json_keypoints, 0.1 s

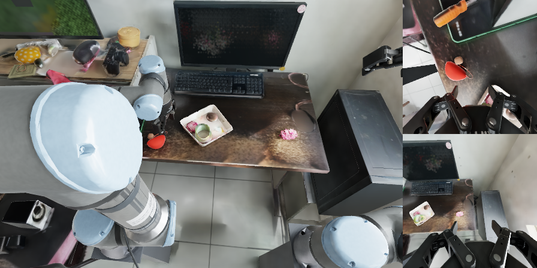R 366 -389 415, 46 -2 -89, -3 -100 1, 88. L 409 225 77, 0 1 -100, 96 -29 0, 80. Camera -102 11 790, 56 8 -83, 9 -100 -4
{"right": {"points": [311.4, -387.0, 521.5, 368.0, -335.6, 414.6, 364.6, -443.1, 415.1]}, "left": {"points": [409.5, 224.3, 197.2, 457.0, 210.6, 77.0, 361.7, 239.5, 77.3]}}

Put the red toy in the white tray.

{"left": {"points": [377.9, 272.9, 196.1, 429.7, 283.0, 76.0, 325.3, 263.9, 76.3]}}
